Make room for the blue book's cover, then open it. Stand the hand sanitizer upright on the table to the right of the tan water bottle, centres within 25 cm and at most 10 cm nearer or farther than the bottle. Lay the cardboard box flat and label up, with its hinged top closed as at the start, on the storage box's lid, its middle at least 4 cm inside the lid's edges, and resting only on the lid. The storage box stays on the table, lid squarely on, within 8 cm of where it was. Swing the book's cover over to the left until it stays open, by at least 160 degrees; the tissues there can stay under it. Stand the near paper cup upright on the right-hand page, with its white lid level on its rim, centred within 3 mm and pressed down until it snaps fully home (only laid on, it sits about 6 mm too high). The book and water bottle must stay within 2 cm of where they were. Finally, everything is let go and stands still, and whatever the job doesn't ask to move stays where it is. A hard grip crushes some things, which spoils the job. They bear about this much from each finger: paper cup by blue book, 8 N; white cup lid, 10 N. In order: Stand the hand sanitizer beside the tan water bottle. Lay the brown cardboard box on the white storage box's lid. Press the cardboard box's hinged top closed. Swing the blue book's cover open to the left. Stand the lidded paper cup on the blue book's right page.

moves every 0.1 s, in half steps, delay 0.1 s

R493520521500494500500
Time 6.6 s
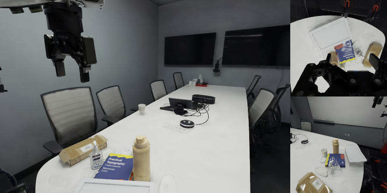C515 R451519344493599510411489545088e358458268

R487542541500488498500
R482560560500482498500
R485552553500484498500
R485554557500482498500
R486556561499482496500
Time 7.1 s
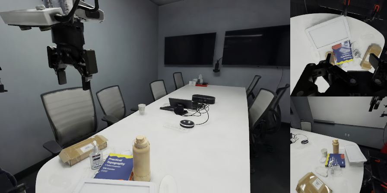C515 R449525349493599509409490540088e360458268

R483562570499480496500
R487550555500484498500
R485552557500482498500
R486554561502482498500
R483562570502480498500
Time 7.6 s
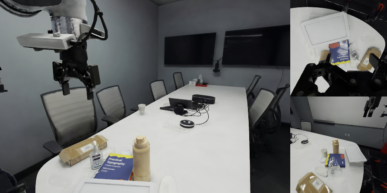C515 R446536359494600506405492530088e364456271

R485550557502484500500
R484554560500482500500
R482556564502482500500
R480562574502480500500
R484550560502484502500
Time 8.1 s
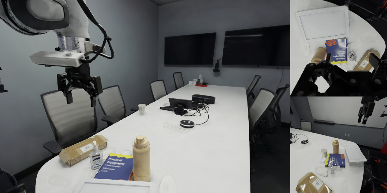C515 R443546369495600505402494520088e369454277

R484554562500484502500
R484556564500482500500
R482564572502480500500
R484552560502484500500
R482556562500482500500
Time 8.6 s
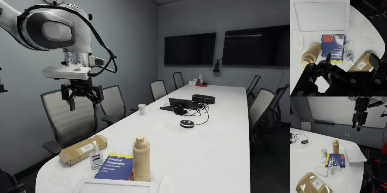C515 R440555378496600504401495511088e373452284

R483558566500482500500
R480564574502480500500
R486550561500484500500
R486554563500484500500
R487556567500482500500
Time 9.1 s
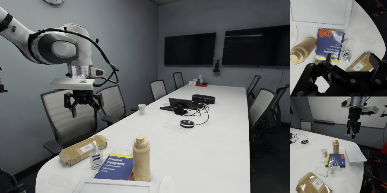C515 R436566388497600503400497500088e378450295

R485562578502480500500
R489550565500484502500
R489554569500484500500
R490556573500482500500
R487562581500480500500
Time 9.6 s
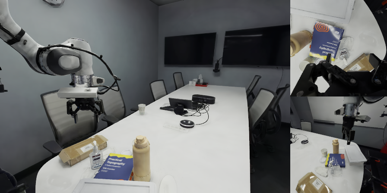C515 R432576397497600502401498489088e382451307

R489550567500484500500
R489556569500484500500
R488558573500484500500
R485564580500480500500
R489552567500484500500
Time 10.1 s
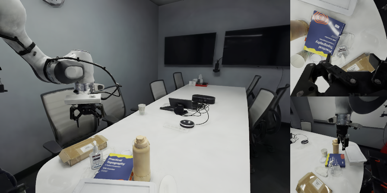C515 R429586407498600501402499479088e385453320

R488558571500484500500
R488560575502484500500
R485564580502482500500
R487554569502484500500
R488550563500486500500
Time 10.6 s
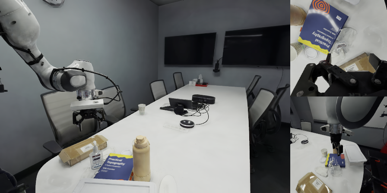C515 R426596417500600500405500469088e387458333

R491544556502488502500
R493536554502490502500
R494532548502490502500
R495528543502492502500
R495524539502492502500
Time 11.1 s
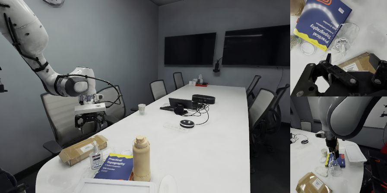C515 R425603424500600499407500462088e388462342

R496520535502494502500
R495518533502494502500
R495518533502494502500
R493518532504494499500
R494514527
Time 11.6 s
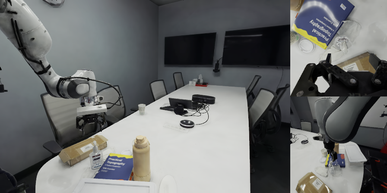C515 R424606427500600498409500459088e388465345

R496510523
R499506518
R501502516
R501502516
R501502516
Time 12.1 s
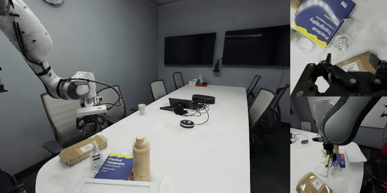C515 R423607428501600499409500458088e388466347

R500502514
R498504511
R497502507
hold
hold
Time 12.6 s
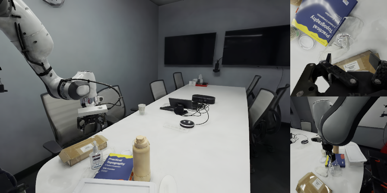C515 R423608430501600500409501457088e388467348

hold
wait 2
R500528498500502502491
R500556498500504502491
R502582498498506500484
R504598497498506500491
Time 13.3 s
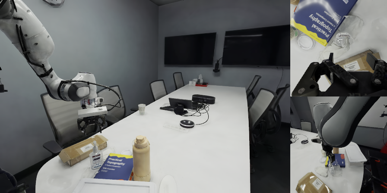C515 R423609431500600500409500458078e388467349

R504598499498506500493
R505592503
R505584505
R505578507
R505566507502502500490
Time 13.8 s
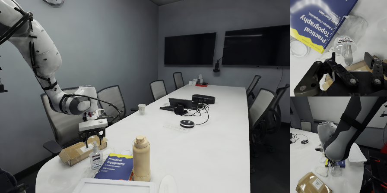C515 R423628429500600499408500460070e391477358

R505554507502502500490
R503534506502502500460
R503518506500502502460
R503504506500502502460
R503498506500502502460
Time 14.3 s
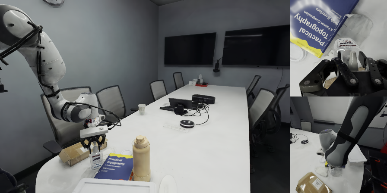C515 R423636430501600499408500460041e393482363

R502498502500502502464
R500500500500500502472
R500500498500500502473
R500500498500500500473
hold
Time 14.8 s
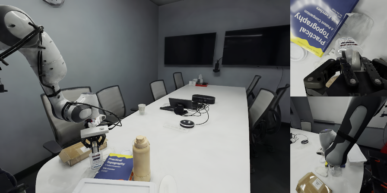C515 R423636430500600500408500461027e393483363

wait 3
R500482498
R500464498
R500446498
R500432498
R497440492
R495454485
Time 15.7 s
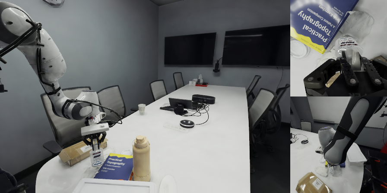C515 R424632432500600502408501461027e393481361

R495470481
R496482478
R496486478
R497486480
R499486484
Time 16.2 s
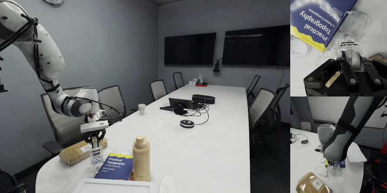C515 R423629432500600501408500461027e393478359

R500486490
R503490493
R502496498
hold
R500504502
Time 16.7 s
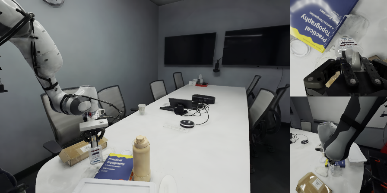C515 R423627430500600500408500460027e392476358

R500506502
R501504504
R501504504
R501504504
R501504504
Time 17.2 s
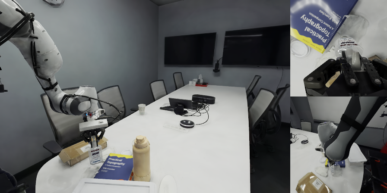C515 R423627430500600500408500461027e392476358

R503504504
R503504504
R503504504
R503504504
R503504504
R503504504
R503502504
R503502504
R503500504
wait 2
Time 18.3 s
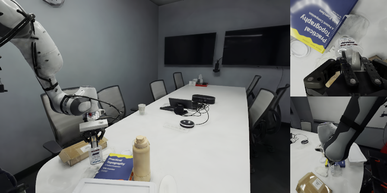C515 R423627430500600500408500461027e392477358

hold
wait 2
R520458488500496500490
R539414479500492500490
R555374468500490502490
R562344459498486502490
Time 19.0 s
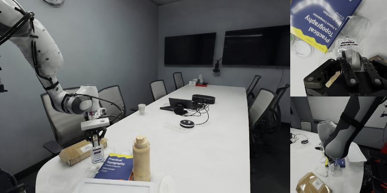C515 R427624430501600500408501460027e392475356

R561330451499484504490
R553330444499484504490
R549336443499484504490
R545344442498484502490
R550354439498482502490
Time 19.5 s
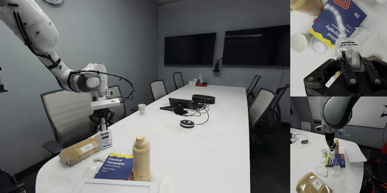C515 R442595425501600500411501454027e392463340

R559360439498482502490
R576376436499478504490
R592392434499476504490
R593424438499474504490
R586450443498474502490
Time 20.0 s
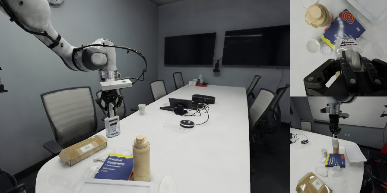C515 R458572415501600500416501445027e392457328

R575468451499476504490
R549480467499480504490
R550488471499480504490
R556494472501480504490
R570498468501478504490
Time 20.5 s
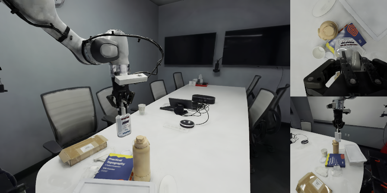C515 R472567405502600500423501437027e394457325

R556500474501482504490
R560500474501482506490
R561500476501482506490
R568500472501480508490
R554500481501484508490
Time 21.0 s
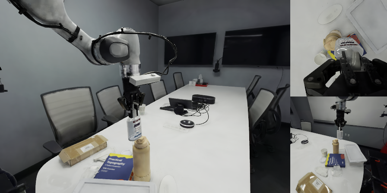C515 R485567398503600499428502430027e398458326

R558506482503484508490
R560512484503482508490
R568518480506480509490
R555516487506482509490
R555526487506484509490
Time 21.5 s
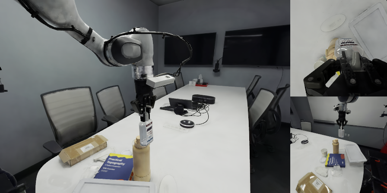C515 R499568390504600498436500423027e404461328

R555536487505484507490
R558544486505484507490
R547538492505488507490
R548548496505490505490
R549558500507490505490
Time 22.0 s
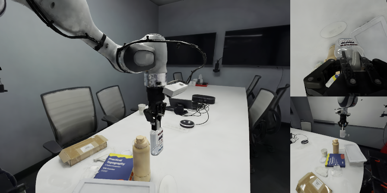C515 R510575383502600497442498419027e411466331

R553570499509490505490
R545560504509492503490
R545566504509494503490
R542570507509492503490
R544578507511492502490
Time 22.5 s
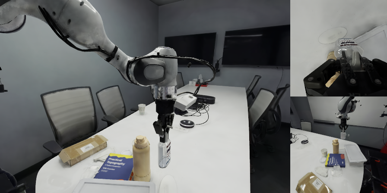C515 R518586379500600495444496417027e418473334

R536566510511494502490
R538570510510494500490
R540572509510492500490
R544578509510492500490
R539564512511494502490
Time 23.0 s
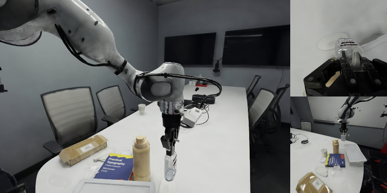C515 R524599376501600495447496415027e425480336

R540570509511494502490
R544572509512494502490
R548580508512492500490
R540566509512494500490
R540572511510494500490
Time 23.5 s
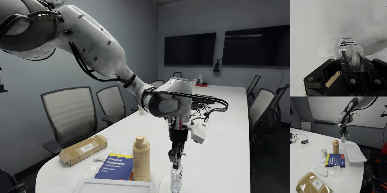C515 R530612372500600495449496414027e432490337

R539574514510494500490
R537574514512494500490
R531558517512496500490
R523552518512498500490
R516544524512498500490
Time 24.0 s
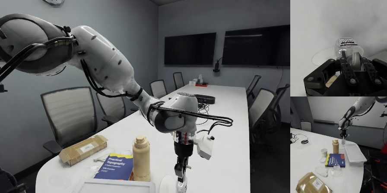C515 R535625370500600495451495413027e438500338

R513540526512498500490
R509534527510498500490
R508530525510498500490
R508526523510498500490
R508524523512498500490
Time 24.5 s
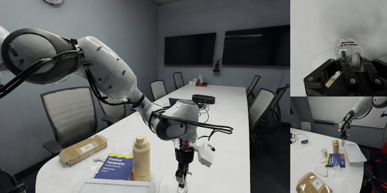C515 R536632370500600495452495412027e440505338

R508522521512500500490
R506522521512500500490
R506520521512500500490
R506514521510498500490
R506508521510498500490
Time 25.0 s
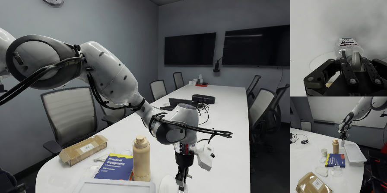C515 R536635370500600495452496413027e441508338

R506504521510498500490
R504504522510500500490
R503504520510500500490
R503504520510500500490
R503504518510498500490
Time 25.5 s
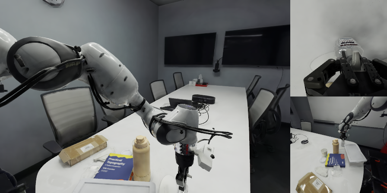C515 R537636371500600496452497412027e441508338

R502504512506498501490
R501502506
hold
hold
hold
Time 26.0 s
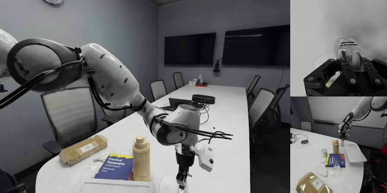C515 R537636373500600500452500412027e442509338

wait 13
R498502500500500500514
hold
R500500500500500500518
R502498500500500500511
R504494499500502498519
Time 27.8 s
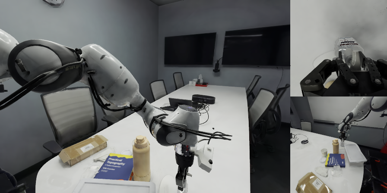C515 R537637373499600500453500412042e442509338

R506494499500502498516
R506458499500502498513
R504424497
R502390498
R493368493
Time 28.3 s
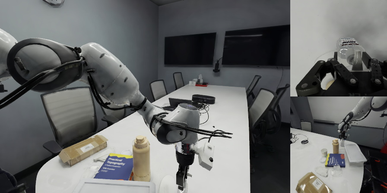C515 R538633374501600501453501412060e441507338

R455364496496502503506
R418372498497502505506
R392398500495502505505
R378418498492502503500
R375434495492502503500
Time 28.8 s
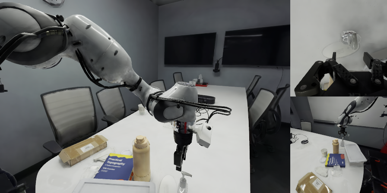C515 R535615378501600503453503412066e436495337

R400450486492502501500
R408452485494502499507
R411452487493502497507
R405448490495502495506
R419454489495502495500
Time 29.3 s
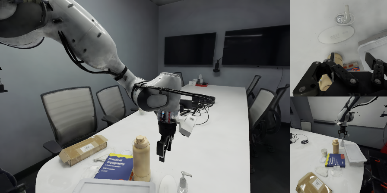C515 R518606382498600502453501412074e426481336

R415450492495502495500
R414448492495502495500
R406446494495502495500
R421454491495502495500
R417452492495500495507
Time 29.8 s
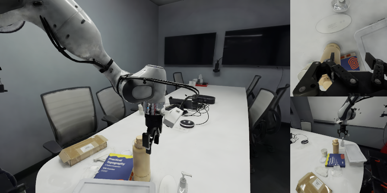C515 R504599385498600502452500412074e417472334

R415452492495500495507
R408450493497502494505
R423456491497502494500
R421454491497502494500
R418452494497500494500
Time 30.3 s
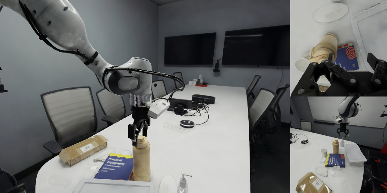C515 R491593388497600501452500412081e408465331

R408450497497500494500
R422458493497500494500
R418456494497500494507
R414454494497502494507
R410452495497502494506
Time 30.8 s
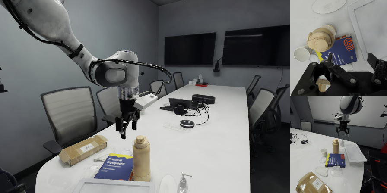C515 R479586392498600501453500412085e401459326

R420458493
R425460488
R435466485
R442470481
R448472482494500499500
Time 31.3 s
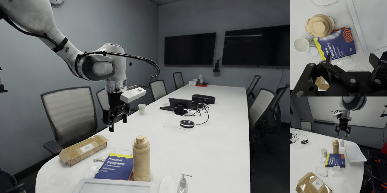C515 R467580395499600502452502412088e394455321

R454476481494500499500
R460478480493500497500
R464482480493500497500
R466482479493500497500
R468484479493500497500
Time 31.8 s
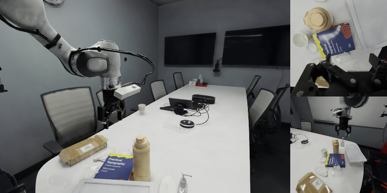C515 R462577396499600502453501412088e391454319

R468482479493502497500
R472484478495502497500
R478488477495500497500
R482490477495500497500
R486492476493500497500
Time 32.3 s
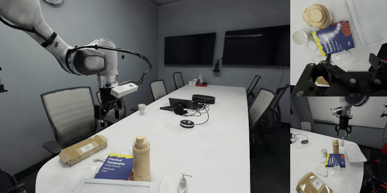C515 R459576397499600502452501412088e390453318

R486492476493500497500
R488492478493500497500
R489492482
R490494488
R495496493
